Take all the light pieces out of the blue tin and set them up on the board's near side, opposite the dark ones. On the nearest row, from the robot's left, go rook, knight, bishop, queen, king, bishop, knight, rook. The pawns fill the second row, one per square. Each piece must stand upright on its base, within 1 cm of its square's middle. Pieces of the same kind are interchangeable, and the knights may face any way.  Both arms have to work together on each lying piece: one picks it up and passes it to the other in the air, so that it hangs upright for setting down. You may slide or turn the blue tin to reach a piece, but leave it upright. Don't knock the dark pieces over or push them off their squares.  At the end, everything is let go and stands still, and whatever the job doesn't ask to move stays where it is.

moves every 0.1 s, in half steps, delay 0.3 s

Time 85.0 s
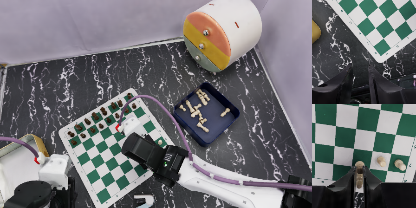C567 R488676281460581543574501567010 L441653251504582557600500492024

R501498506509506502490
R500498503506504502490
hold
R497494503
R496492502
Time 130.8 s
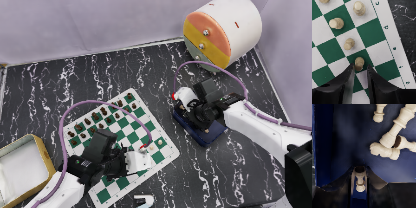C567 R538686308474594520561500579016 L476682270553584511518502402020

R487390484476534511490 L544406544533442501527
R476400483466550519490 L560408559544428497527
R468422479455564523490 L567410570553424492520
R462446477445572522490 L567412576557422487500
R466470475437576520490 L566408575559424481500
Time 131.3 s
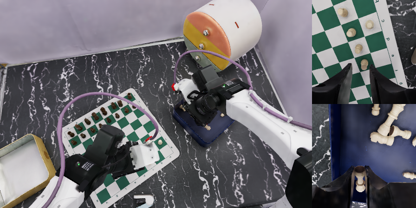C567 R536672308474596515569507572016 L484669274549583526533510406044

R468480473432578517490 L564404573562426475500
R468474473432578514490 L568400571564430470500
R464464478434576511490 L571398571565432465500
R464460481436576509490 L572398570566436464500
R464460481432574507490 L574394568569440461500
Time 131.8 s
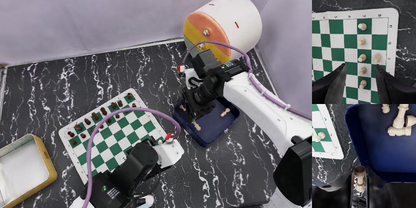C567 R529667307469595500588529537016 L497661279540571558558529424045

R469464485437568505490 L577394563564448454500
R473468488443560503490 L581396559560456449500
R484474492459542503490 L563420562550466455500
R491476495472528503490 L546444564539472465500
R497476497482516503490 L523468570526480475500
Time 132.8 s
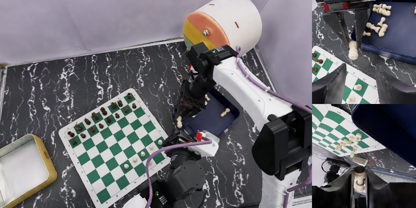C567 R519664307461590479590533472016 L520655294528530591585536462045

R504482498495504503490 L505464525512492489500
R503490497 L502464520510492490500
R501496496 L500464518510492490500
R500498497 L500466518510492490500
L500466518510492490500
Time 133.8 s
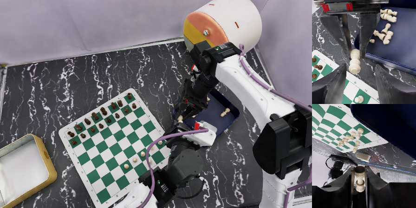C567 R520661306459588476589533468016 L521655300527528592587535464045

L496504499
L498504499
L498506499
L500506497
L500506497
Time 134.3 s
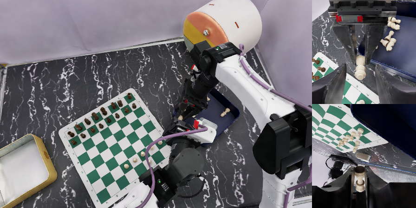C567 R520661306459588476589533468016 L520653301524524594589534468045

L500506497
L500506497
L500506497
L500504497
L500506497
L500502497
L500500500
L500500500500500500460
L500500500500500500460
L500500500500500500465
L500500500500500500487
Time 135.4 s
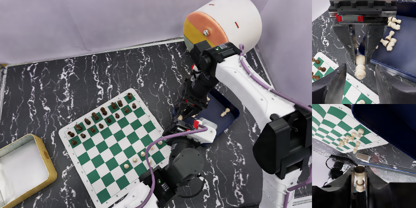C567 R520661307458588477589534469016 L520653301524524594589534468040

L500500500500500500487
L500500500500500500487
R500498500500500500517
R500498500500500500517
R500498500500500500516
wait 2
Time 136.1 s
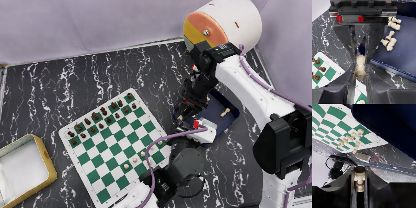C567 R520662307459588477589534469023 L520653301524524594589534468014

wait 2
R506492499498498499500 L499494489
R510488500498496499500 L499490479499500502490
R521482506504482501500 L481498448485502506490
R531478515512466505500 L461504421470502512490
R537490525525442510500 L424522388443506516490
R538512526532422511500 L400528366423512515490
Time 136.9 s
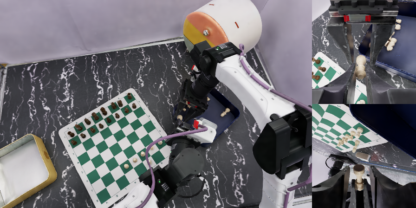C567 R520661306459588476589533469032 L520653301524525594588534468014

R536530522535410511491 L383542355409518513490
R533536522538404510491 L369562351399522516490
R532532524540404512493 L366570357398522514490
R529528524541404513500 L373570355397524512490
R527528527541402513500 L395562383415520506490
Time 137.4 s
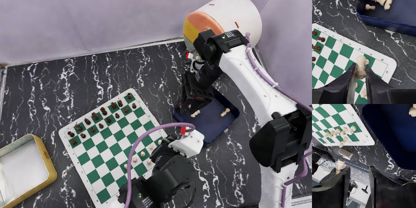C567 R525657311460589479590543506027 L507654285526554580583529453014

R524530530541402513500 L410554411435516501490
R520530532540400512500 L437560441459512500490
R521532531538400510500 L460566457473508498490
R520530532538400510500 L481558464483508499490
R520530532538400510500 L493544471488506498490
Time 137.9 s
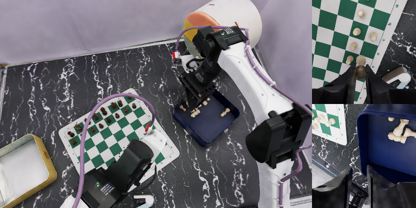C567 R530659316462591481568541561024 L485665271526586544579507439014

R520528532538400510500 L500526484494504498490
R520528532538400510500 L502516488496504499490
R522526533538400510500 L502510491
R521520535540400512500 L500508490
R519508536543400514500 L502508488
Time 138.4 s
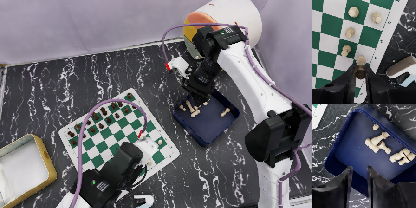C567 R535662321466592482522526594024 L480674266525590536578503437014

R522500536543400514500 L502508488
R519502536541414513500 L500508490
R516512537538428510500 L499506492
R510534532528452507500 L499504494
R506550528522470505500 L501502496
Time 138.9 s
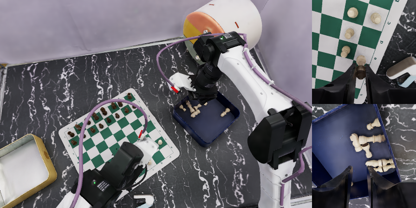C567 R538667324470593480467509594024 L480674266526590535577502437014

R503546518512482502500
R504538508504490501500
R501514508504494501500
R502510504
R503508503
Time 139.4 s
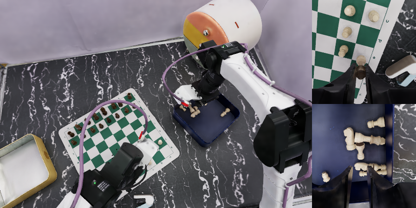C567 R541675326471594482446499584024 L480675265526590534577501436014

R503506503
R503504503
R503504503
R503504503
R503504500
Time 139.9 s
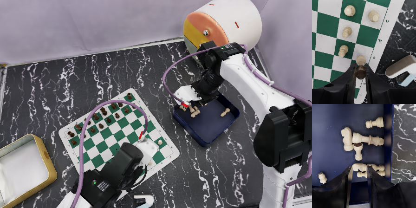C567 R540676327471594483445498583024 L480675265526590534577501436014

R503504500
R501504498
hold
hold
R500510503 L498498499499500494490
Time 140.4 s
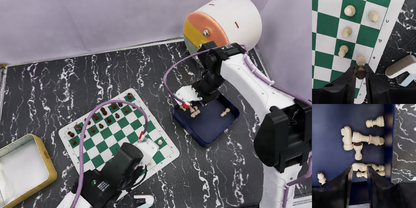C567 R541676327471594483444498583024 L480675265526590534577501436014

R500522503 L498498499500500490490
R504530498 L501496498500500490490
R505536494496500499500 L503490505503500490490
R504528495 L510488516506500489490
R502514501 L510492519509498489490
R500512503 L507502516508498491490
R500512500 L502510510505498494490
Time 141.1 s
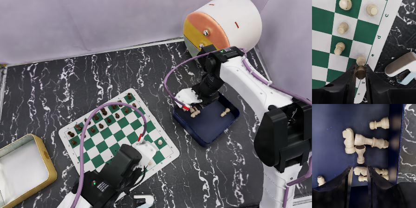C567 R541679326471594482444498583024 L480677263527591531577499436014

R501512498 L502506510504498495490
R500512497 L504500511504498495490
R500516500 L505496512504500495490
R499520502 L504496511
R497532503500500500500 L504496511
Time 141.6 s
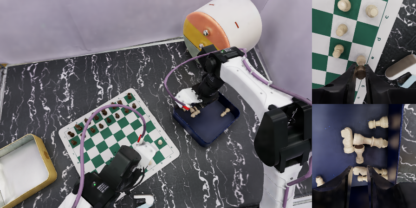C567 R541680327471594483444498583024 L480679263528591532577499436014

R499542504 L504496511
R500540500 L504500511
R500532500498500499500 L504502511504498495490
R500520500 L503508505
R500514500 L502510501501500498490
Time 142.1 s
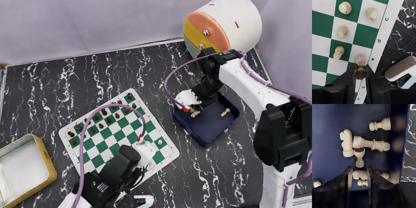C567 R542684327471594483444498583024 L480679264529590533577498436014

R500510500 L500508500
R500510497
R500510497
R500510497
R500510497
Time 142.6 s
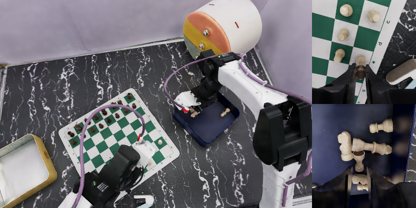C567 R542685327471594483444497583024 L480680265530589533577498436014

R500508497
hold
hold
hold
hold
R498498499500500500476 L502502501500500500514
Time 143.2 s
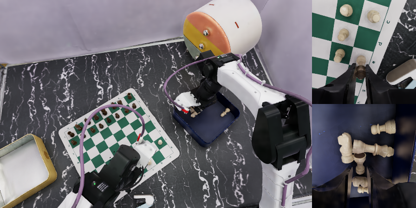C567 R542687327471594482444499583024 L480680265530589533577498436014

R498498499500500500476 L502502501500500500513
R498498499500500500486 L502502501500500500512
R498498499500500500489 L497496497
R500498500500500500489 L497492495
R500498500500500500489 L497492495
R500490497497500500490 L497486495
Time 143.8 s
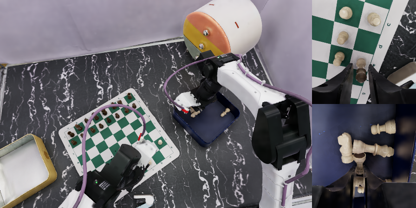C567 R542687327471594482444499583012 L481681265530589533577498436024

R501482493 L497480495497500503500
R503460490494500498490 L494460492495500503500
R505440488491500498490 L494440492493500505500
R508424499497500500490 L500414503
R512424507506498502490 L505402507501500498500
R535444495506496502490 L506416508505500497500
R555452486507496504490 L505436507505500497500
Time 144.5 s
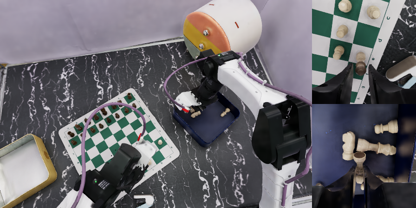C567 R542682326472594480444501583012 L480676265528591530577498436024

R565460484510498503490 L500460503
R563470487513500503490 L500472503
R540492502515500504490 L502476504
R520514511515498504490 L503476505
R506524515513498503490 L505476507
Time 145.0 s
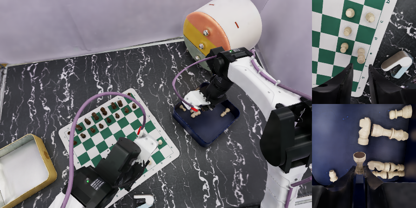C567 R550680323472594478444503583012 L481668266530590532577498436024

R503528513510498503490 L505476507
R501518511509498502490 L505478507
R502512507504498501490 L502486504
R502504507 L500492500
R503500505
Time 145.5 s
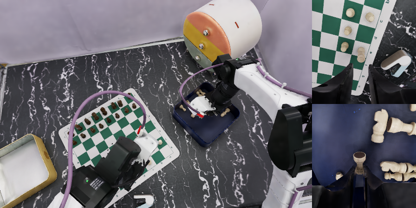C567 R553685321472594480444501583012 L481666266530590532577498436024

R502500504502498501519
R503500503502498501519
R503500503502498501517
R503500503
R503498503
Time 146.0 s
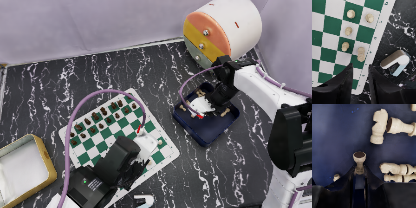C567 R553686321471594481444500583020 L482664266530589533577498436024

R503498503
hold
R503490497
R501482493498500499500
R499462494
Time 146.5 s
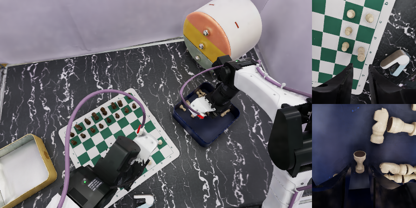C567 R554686322471594481443499582029 L482664266530589533577498436024

R497442497501500498500
R491430498509504489500
R486422501518506481500
R474434497525504476500
R458448494529502477500
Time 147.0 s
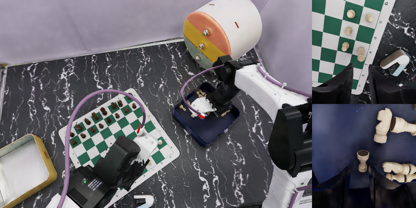C567 R554685321472594480443501582029 L482664266530589533577498436024

R465472486521500484500
R479490488512502489500
R493490499509506495500
R498484506510506498500
R496480505508504499500
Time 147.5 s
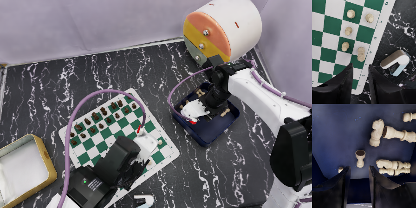C567 R549679318483598488441500581029 L482664266530589533577498436024

R495478506508504499500
R493476505508504499500
R493476505507504501500
R495478506507502501500
R495482503
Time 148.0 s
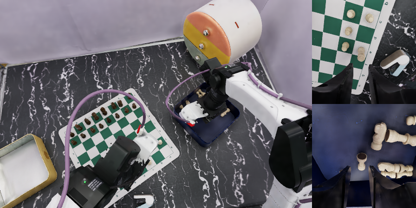C567 R550680318485598489442501582029 L482664266530589533577498436024

R496490502
R494496501
R496502499
hold
hold
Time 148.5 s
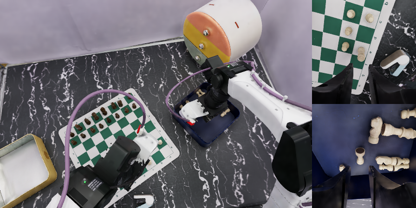C567 R549677319485599492444498583029 L482664266530589533577498436024

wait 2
R499510502500502500500
R497518503
R498526499497504500500
R499534492494502498500
R500532490494502498500
R499528492494502498500
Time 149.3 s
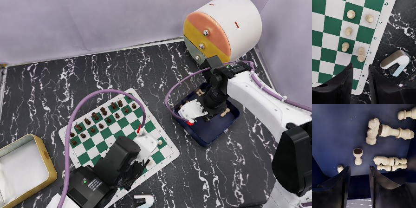C567 R549678320484599494444496583029 L482664266530589533577498436024

R501524493494502498500
R502522494494500498500
R502522494494500498500
R502522494494500498500
R501526496
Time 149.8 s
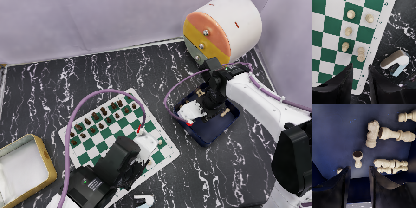C567 R548679319484599494445496583029 L482664266530589533577498436024

R501530498
R500536500497500500500
R499536504
R500532500
R501528498497500500500
R501518498
